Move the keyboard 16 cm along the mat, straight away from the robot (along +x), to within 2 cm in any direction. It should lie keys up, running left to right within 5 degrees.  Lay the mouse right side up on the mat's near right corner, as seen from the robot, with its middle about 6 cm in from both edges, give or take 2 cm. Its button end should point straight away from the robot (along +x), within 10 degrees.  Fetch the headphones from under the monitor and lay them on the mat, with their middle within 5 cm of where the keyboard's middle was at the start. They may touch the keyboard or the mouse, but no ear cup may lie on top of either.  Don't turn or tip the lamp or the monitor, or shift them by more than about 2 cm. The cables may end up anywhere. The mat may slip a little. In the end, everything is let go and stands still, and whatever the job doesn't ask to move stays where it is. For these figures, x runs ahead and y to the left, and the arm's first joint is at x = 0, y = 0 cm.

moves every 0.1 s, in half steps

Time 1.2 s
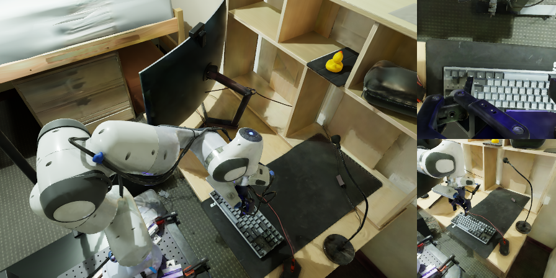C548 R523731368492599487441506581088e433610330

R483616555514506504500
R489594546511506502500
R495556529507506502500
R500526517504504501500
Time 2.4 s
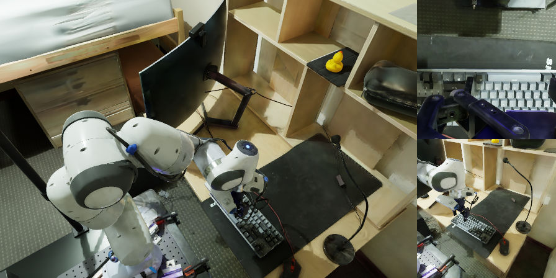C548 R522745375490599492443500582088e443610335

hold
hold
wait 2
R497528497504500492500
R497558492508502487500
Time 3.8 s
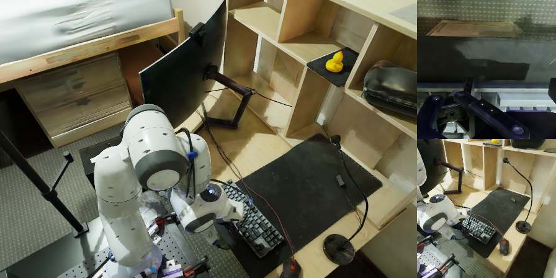C548 R522776371522597510446503584088e470617350

R498568505513496495500
R498546507508496499500
R500526511505496502500
R500512513
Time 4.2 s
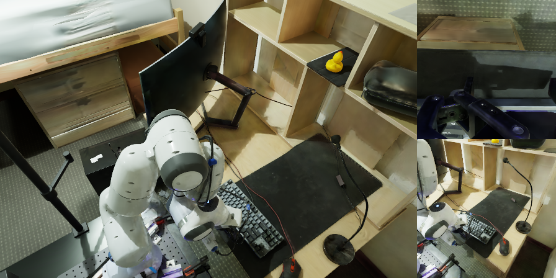C548 R522784371524596514445502584088e483625354

R498506511
R494506508
R494506502
R496506501
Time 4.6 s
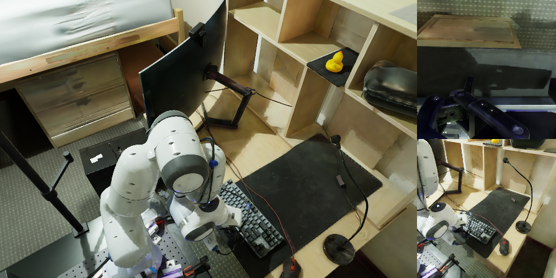C548 R522784372524596515444500583088e483625353

R498506501
hold
hold
hold
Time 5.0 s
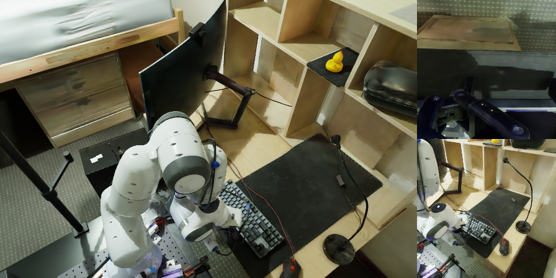C548 R522785372523596516444500583088e484626353

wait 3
R503498501
R508498506499500498500
R517498511501500497500
R522500515
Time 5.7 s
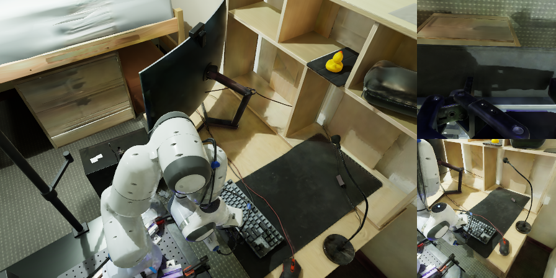C548 R523785373524596516444500583088e485626353

R528502520502500495500
R531504523
R535506526502500495500
R545504531502502495500
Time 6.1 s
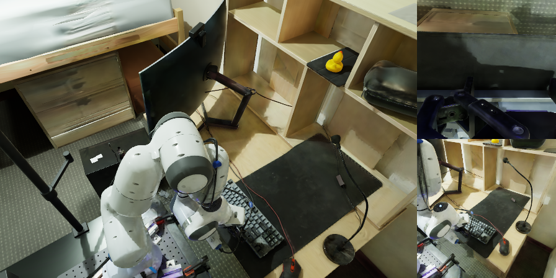C548 R526785375525595517444500583088e486627354

R559502541504502492500
R572500549506502492500
R581500554505502490500
R585500555507500489500
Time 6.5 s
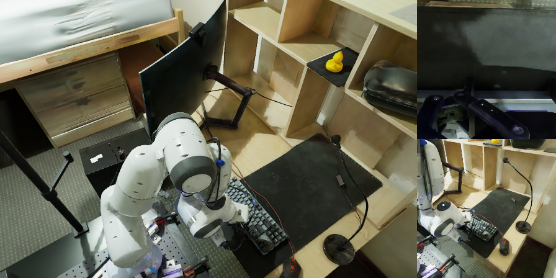C548 R531785379527594519444499583088e488629355

R585500555507500489500
R583500554505500490500
R585500555505500490500e523526517
R600500566506500487500
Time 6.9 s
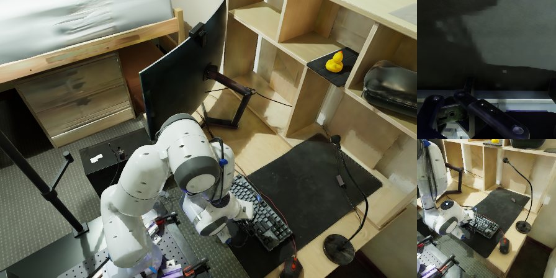C548 R538785383530593521444499583088e489631356

R600502566506500487500
R591502559506500487500
R586504557505502490500
R585504555505502490500
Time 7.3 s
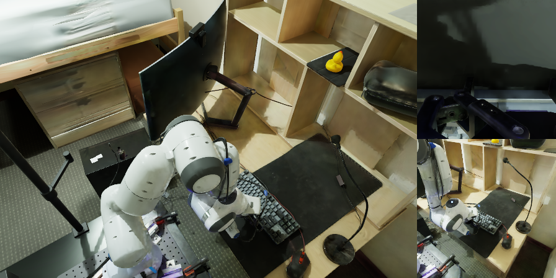C548 R547785389533591523444499583088e492633358

R583504555505502490500
R586506557505502490500e527534516
R595506564505502490500
R589506560505500490500e528536518
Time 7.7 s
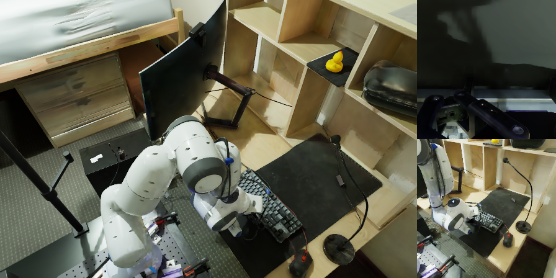C548 R550785391535591524444499583088e493635358

R597508565505500490500e530540519
R587508560503500490500e529536517
R597508563505500490500
R586510557503498490500
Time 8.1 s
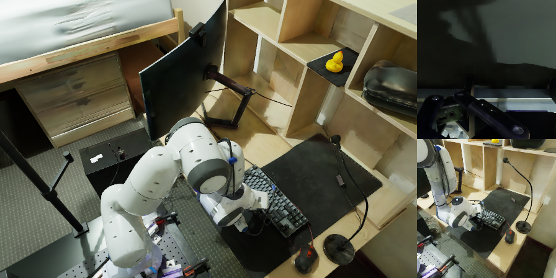C548 R558785397537589526445498584088e495637359

R570510543500498494500
R553512530498498494500
R547512526
R540512522
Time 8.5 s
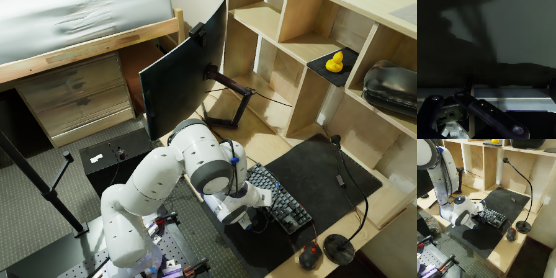C548 R562785400539588527446498584088e496639360

R536512519
R500500500500500500500
R500500500
hold
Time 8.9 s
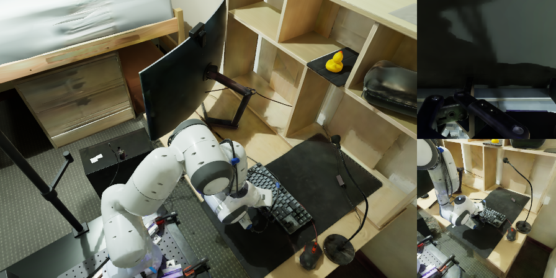C548 R562785400539588527446498584088e497639359

hold
hold
hold
hold
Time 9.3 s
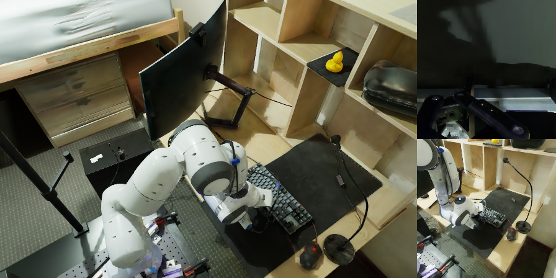C548 R562785400539588527446498584088e497639359

hold
hold
R491492480488502515500
R482482462477504531500
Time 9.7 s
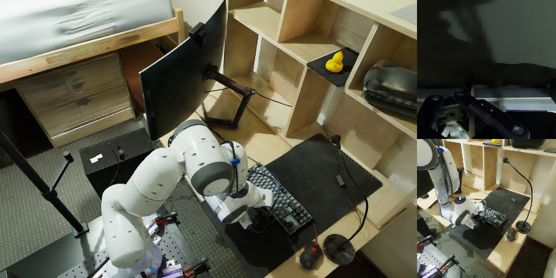C548 R562785400537589526446498584088e496638358

R481472439467506546500
R480462420463508551500
R510446390476496534500
R539434372491482516500
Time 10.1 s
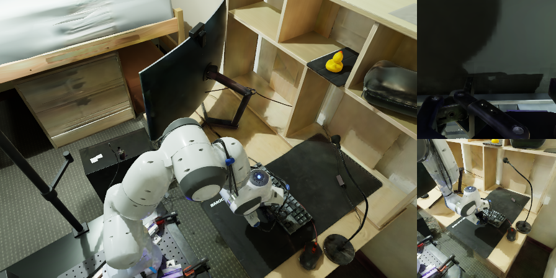C548 R563781390518597513447498585088e491631349

R563438355502470506500
R578444343506466500500
R585446349508464499500
R585446364510462499500
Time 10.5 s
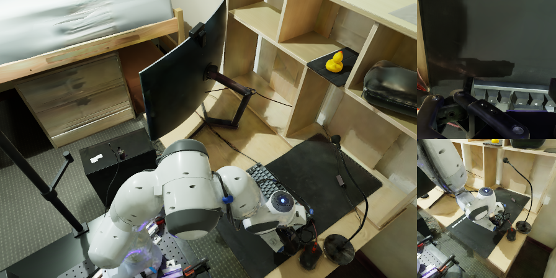C548 R575772366517597519435497576088e490629327

R586448376513464493500
R588450384515466488500
R582452390516470484500
R578454396517472481500
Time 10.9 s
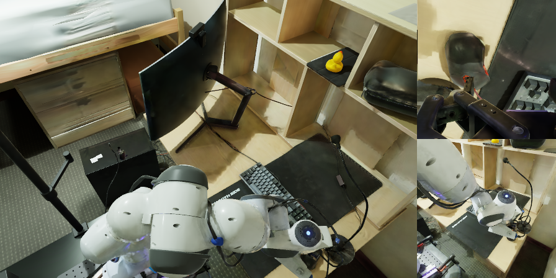C548 R589763345522594526425499566088e487631311

R564462418516476484500
R552470437515480488500
R530486472511484494500
R515496499508488499500
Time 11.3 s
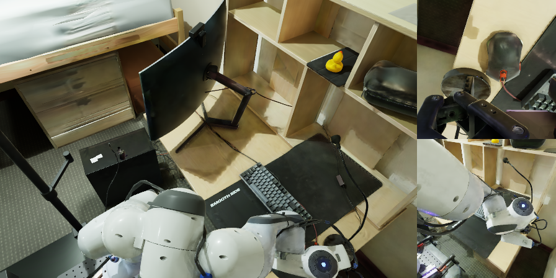C548 R596757332527591532421502561088e484634300

R502504516505490502500
R495506521503492503500
R493504517501494504500
R491504512501494504500
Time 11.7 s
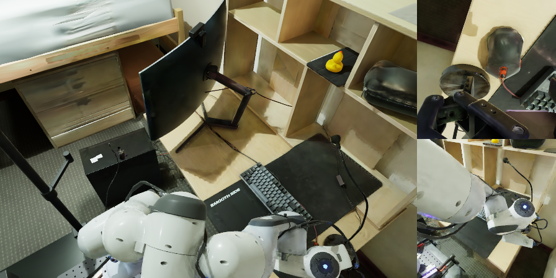C548 R598757334527590534420502559088e484635299

R494504508
R498504505
hold
hold
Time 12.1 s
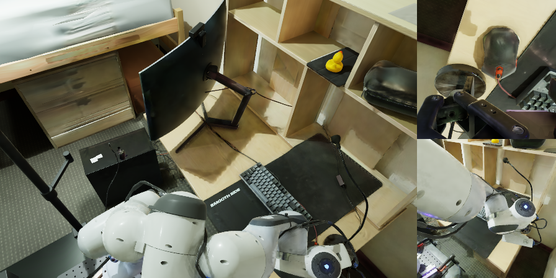C548 R597758335525590536418500558088e485635299

hold
hold
R501502496
R499502496
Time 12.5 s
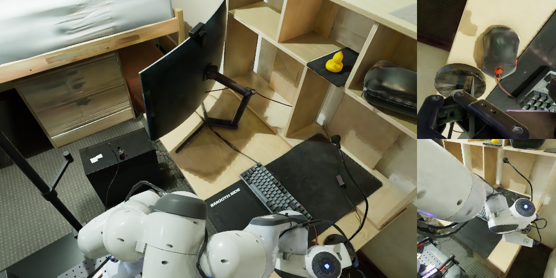C548 R597758335525590536418500558088e485635299

hold
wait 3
R510526509496502501500
R517554517493504505500
R530584530491506505500
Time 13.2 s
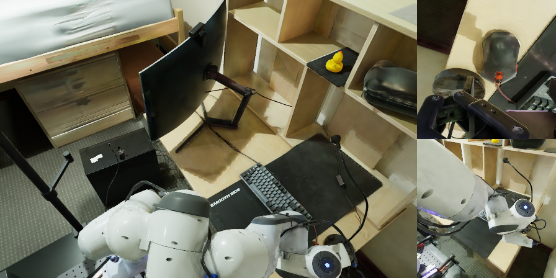C548 R597762335523591534418500557088e488637301

R539602539489508506500
R542600536491508503500
R540594530492506503500
R536578519494506502500
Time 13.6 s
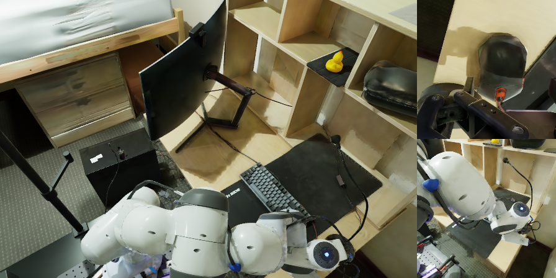C548 R600776342520594529419499558088e498644307

R534568511494506500500
R527544503496506499500
R522526501497506497500
R516510498499506496500
